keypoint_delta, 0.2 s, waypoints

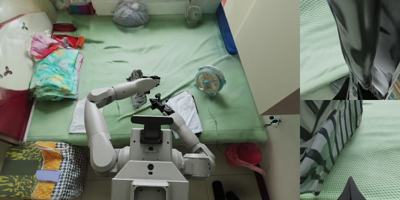R 20 1360 705, -65 34 68, 76 32 56, 0. L -38 1250 827, -44 74 51, -89 -42 -17, 10. Camera 1468, 1 89 46, 100 -1 0

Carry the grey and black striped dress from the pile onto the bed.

L504505500477490494519511501
